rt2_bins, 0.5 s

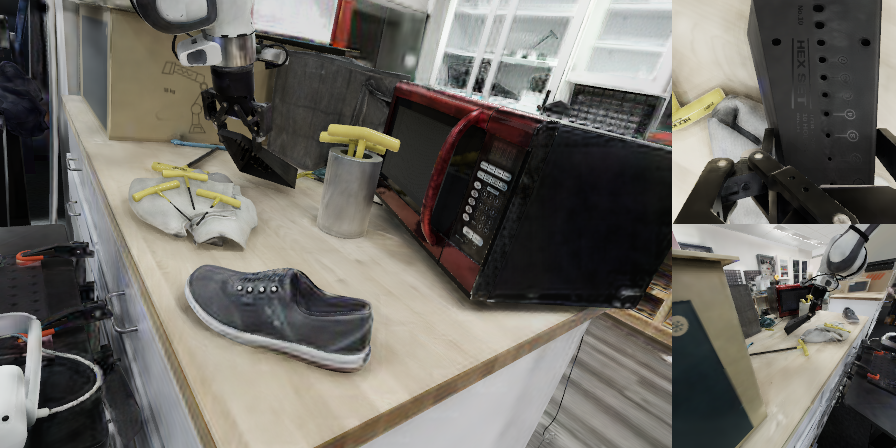R 494 85 114, 28 18 -94, 50 -86 -1, 79. Camera 144 -657 307, 61 70 -38, 79 -59 18

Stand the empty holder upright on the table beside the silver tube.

0 89 106 147 131 125 142 138
